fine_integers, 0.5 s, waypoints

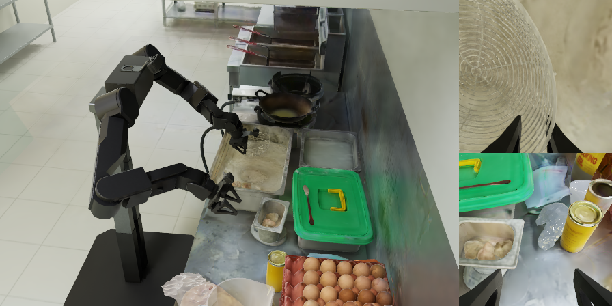R 445 -373 254, 84 -6 -54, -10 -99 -5, 59. L 428 197 99, 35 2 -93, -12 -99 -7, 20. Camera 549 -1548 1284, -9 82 -56, 99 11 0
44494,-37331,25398,27489,-1704,15028,5941,42835,19708,9914,-30367,1975,-5538,2032

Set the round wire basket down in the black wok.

44216,-37191,24862,27608,-1714,14906,5973,42935,19827,10046,-30320,1888,-5629,177
